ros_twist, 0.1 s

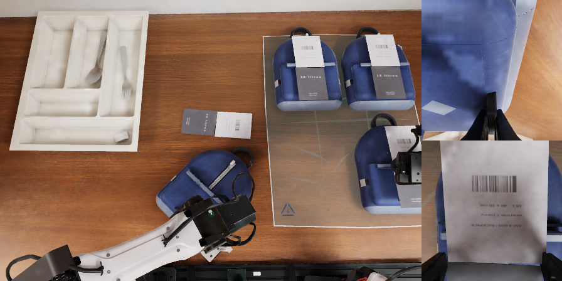R 282 -375 132, 33 2 -94, 8 -100 0, 73. L 151 137 88, 28 32 -91, -75 66 0, 6. Camera 59 55 896, 32 3 -95, 5 -100 -2

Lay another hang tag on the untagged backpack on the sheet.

right_twist: {linear: {x: 0.006, y: -0.011, z: -0.034}, angular: {x: 0.00, y: 0.00, z: 0.00}}
right_gripper: {position: 0.068}
left_twist: {linear: {x: 0.000, y: 0.000, z: 0.000}, angular: {x: 0.00, y: 0.00, z: 0.00}}
left_gripper: {position: 0.000}
